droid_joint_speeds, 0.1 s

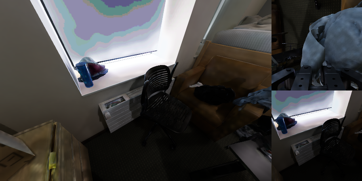R joints -237 -50 82 -82 -83 -82, 425 -356 59, -24 59 -77, 30 -71 -64, 9. Camera 119 874 488, 74 -15 -65, -18 -98 2

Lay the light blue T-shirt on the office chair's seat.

[0.05, -0.49, 0.06, 0.09, -0.03, 0.08, 1.00]
